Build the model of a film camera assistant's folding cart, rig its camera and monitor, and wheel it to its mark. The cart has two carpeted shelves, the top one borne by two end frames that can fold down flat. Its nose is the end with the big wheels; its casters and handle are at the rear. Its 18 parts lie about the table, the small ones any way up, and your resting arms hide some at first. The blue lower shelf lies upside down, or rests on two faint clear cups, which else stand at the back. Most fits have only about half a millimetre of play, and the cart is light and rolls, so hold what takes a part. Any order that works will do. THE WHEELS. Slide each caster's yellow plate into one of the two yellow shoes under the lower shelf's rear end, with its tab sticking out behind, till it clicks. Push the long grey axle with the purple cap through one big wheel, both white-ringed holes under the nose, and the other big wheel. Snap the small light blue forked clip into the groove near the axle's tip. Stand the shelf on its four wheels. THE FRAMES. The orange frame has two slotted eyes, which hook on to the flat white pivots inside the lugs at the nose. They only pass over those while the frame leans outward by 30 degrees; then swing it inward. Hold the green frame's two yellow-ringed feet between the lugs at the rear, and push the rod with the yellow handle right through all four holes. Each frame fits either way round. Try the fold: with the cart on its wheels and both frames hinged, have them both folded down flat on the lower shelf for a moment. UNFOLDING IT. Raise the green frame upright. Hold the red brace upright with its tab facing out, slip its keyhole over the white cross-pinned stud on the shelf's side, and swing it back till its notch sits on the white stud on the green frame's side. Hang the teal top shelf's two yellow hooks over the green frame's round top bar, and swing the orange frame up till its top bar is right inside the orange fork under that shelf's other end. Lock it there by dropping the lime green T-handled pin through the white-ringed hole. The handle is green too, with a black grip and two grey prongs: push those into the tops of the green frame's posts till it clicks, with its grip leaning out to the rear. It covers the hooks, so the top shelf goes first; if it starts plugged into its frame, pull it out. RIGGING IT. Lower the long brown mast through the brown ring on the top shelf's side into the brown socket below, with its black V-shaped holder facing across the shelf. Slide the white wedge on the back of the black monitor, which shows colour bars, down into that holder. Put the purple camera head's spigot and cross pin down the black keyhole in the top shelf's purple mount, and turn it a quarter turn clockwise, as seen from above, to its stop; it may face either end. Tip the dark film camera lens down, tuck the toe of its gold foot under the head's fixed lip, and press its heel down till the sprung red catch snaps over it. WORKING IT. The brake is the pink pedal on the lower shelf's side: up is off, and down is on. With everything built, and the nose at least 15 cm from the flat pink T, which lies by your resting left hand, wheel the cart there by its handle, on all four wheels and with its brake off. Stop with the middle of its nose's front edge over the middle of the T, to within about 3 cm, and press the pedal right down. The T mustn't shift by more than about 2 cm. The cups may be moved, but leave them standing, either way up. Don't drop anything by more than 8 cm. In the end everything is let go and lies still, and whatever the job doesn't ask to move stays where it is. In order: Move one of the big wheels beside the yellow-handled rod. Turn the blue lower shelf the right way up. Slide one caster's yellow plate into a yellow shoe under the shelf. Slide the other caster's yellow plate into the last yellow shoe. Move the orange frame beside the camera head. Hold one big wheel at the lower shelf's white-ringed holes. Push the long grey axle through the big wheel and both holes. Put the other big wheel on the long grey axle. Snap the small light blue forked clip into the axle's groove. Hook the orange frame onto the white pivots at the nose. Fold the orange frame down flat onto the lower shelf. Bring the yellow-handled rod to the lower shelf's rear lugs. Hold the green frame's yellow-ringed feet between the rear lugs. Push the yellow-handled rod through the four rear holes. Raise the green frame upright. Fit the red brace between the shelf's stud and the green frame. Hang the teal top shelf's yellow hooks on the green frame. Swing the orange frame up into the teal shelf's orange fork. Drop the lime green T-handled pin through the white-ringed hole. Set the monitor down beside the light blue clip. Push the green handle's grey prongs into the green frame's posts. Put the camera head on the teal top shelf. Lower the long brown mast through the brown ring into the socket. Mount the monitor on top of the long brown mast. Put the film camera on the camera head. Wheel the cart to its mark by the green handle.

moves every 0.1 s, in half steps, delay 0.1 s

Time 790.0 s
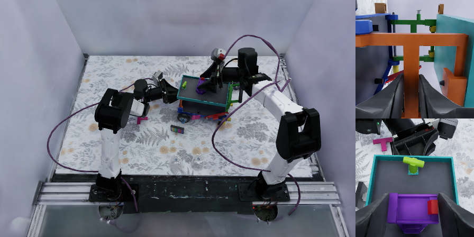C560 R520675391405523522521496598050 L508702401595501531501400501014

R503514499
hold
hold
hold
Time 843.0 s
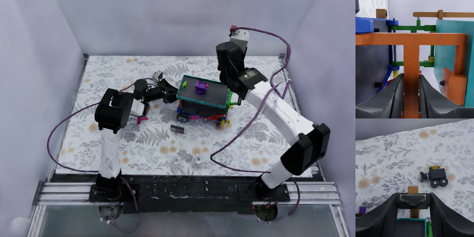C560 R551656404525529592597498474032 L508702402595501531501400501014

R502520501
R502516501
R502510501
R503514499
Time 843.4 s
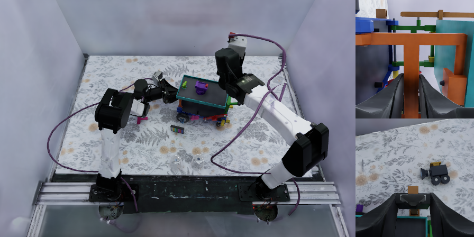C560 R551661404525529592597498475032 L508702402595501531501400501014

R503508499
R503504499
R503502499
R503506499
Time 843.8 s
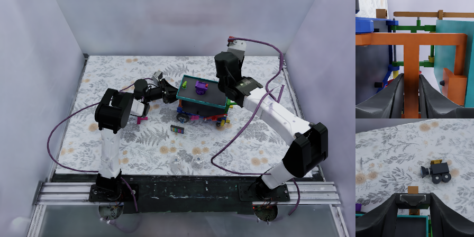C560 R551664404525529592597499475032 L508702402595501531501400501014

R503508499
R502504501
hold
R504492500
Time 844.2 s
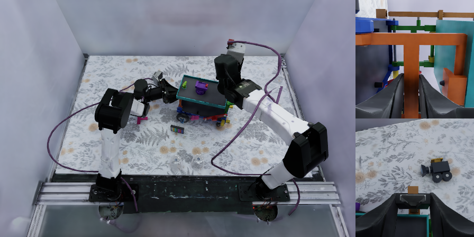C560 R551666404525529592597499474032 L508702402595501531501400501014

R504492500
R503492499
R503490499
R502490501
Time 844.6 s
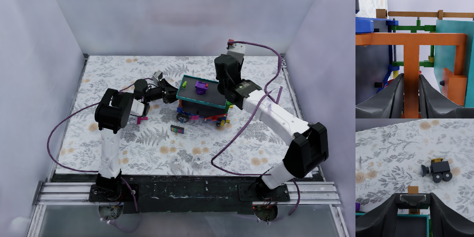C560 R551666404525528593597499474032 L508702402595501531501400501014

R504492502
R504492502
R504494502
R502494501
R502494501
R502494501
R502494501
R502494501
R502496501
R502496501
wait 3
R500502500
R500508500
R500514500
R500518500
